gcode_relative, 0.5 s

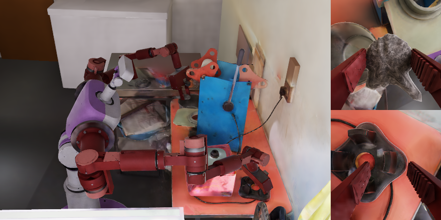R 852 -233 68, 40 14 -91, 32 -95 0, 51. L 620 425 190, 21 -26 -94, -67 -74 5, 56. Base. Camera 224 -1355 1332, 13 82 -56, 99 -15 0

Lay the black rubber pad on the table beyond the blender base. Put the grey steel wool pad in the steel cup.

T1 G91 G1 X0.0 Y0.0 Z0.0 A0.0 B0.0 C0.0 S50.2
T2 G91 G1 X71.0 Y84.6 Z-43.9 A3.3 B0.1 C-10.3 S45.1
M100 (base) 0.0 0.0 0.1
